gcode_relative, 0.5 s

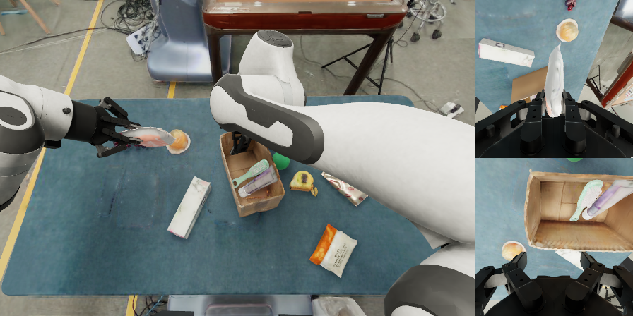R 579 25 206, -14 30 -94, -93 -36 3, 85. L 523 242 329, 25 -52 -82, 96 6 26, 22. Camera 230 -15 859, 41 2 -91, 2 -100 -1

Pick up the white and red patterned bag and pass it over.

T1 G91 G1 X-9.9 Y-61.1 Z-0.3 A1.8 B0.5 C15.1 S85.0
T2 G91 G1 X13.8 Y-60.5 Z0.0 A-0.1 B7.0 C2.3 S0.1
